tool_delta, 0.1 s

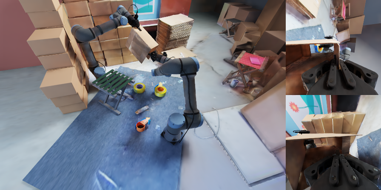R 68 689 1302, -76 0 65, 0 100 0, 0. L -26 476 1387, 66 47 -58, 36 -88 -31, 3. Camera 1034, 0 71 70, 100 0 0

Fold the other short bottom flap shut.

R500488486500500500499 L500487494500500500497
